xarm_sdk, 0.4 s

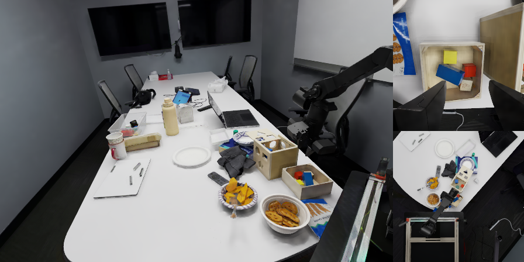R 292 -179 187, 19 -7 -98, 80 -56 20, 43. Camera 83 550 602, 67 -62 -41, -71 -70 -10
arm.set_servo_cartesian([292.2, -179.2, 187.0, 168.4, -2.8, 55.6])
arm.set_gripper_position(420)

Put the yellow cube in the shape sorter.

arm.set_servo_cartesian([296.7, -182.3, 116.8, 167.9, -3.5, 56.6])
arm.set_gripper_position(431)
